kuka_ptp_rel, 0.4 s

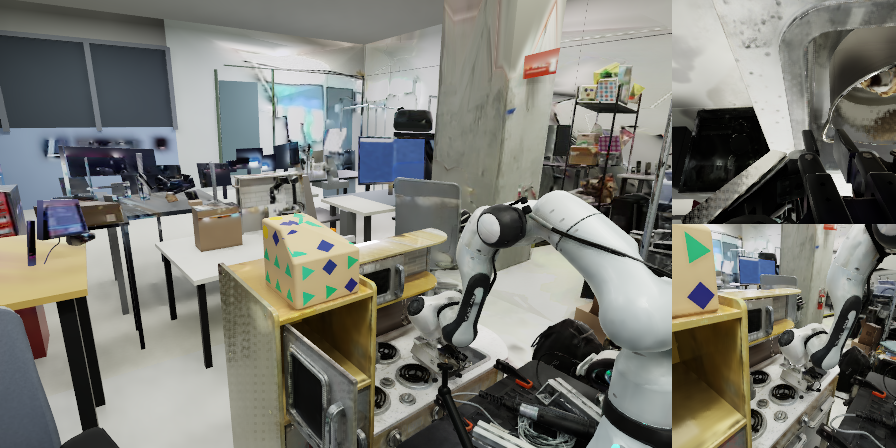R joints -9 61 -1 -97 -68 137 145, 561 -200 33, -7 -63 -78, 100 -7 -3, 20. Camera -202 808 853, 81 -52 -26, -54 -84 0

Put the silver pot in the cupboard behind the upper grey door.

PTP_REL {A1 -0.15, A2 1.86, A3 -0.47, A4 1.47, A5 -0.28, A6 1.13, A7 0.13}
GRIP(20.7)
